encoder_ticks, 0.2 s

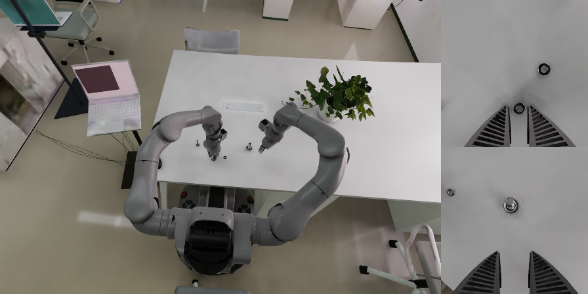R joints 39 -43 -138 -92 103 -58 10, 533 -244 129, 11 8 -99, 65 -76 0, 43. L joints -19 4 133 -65 -134 60 10, 510 45 28, 0 0 -100, -65 -76 0, 26. Camera -170 -23 1293, 51 2 -86, 8 -100 3
2486,1563,475,999,3223,1385,2167,43,1831,2097,3558,1307,519,2730,2158,26

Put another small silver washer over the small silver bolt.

2486,1563,475,999,3223,1385,2167,43,1837,2096,3559,1306,519,2724,2161,26
